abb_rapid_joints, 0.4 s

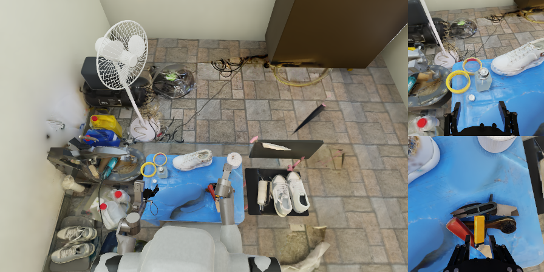R joints 0 -8 -5 -93 59 67 -68, 369 -154 98, 19 -1 -98, -31 -95 -5, 34. L joints 36 13 2 -120 -10 29 1, 366 240 194, 81 -11 -58, -12 -99 1, 70. Camera 70 -48 1410, 45 -1 -89, 1 -100 1
T_ROB_R: MoveAbsJ [-0.3,-7.7,-5.5,-93.2,58.8,66.8,-68.5], vmax, fine, tool0;
T_ROB_R: g_MoveTo 34.3;
T_ROB_L: MoveAbsJ [36.2,13.5,1.6,-120.5,-9.7,29.5,0.6], vmax, fine, tool0;
T_ROB_L: g_MoveTo 70.2;

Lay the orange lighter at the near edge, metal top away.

T_ROB_R: MoveAbsJ [1.2,-3.1,-9.3,-87.9,61.1,60.4,-65.5], vmax, fine, tool0;
T_ROB_R: g_MoveTo 33.1;
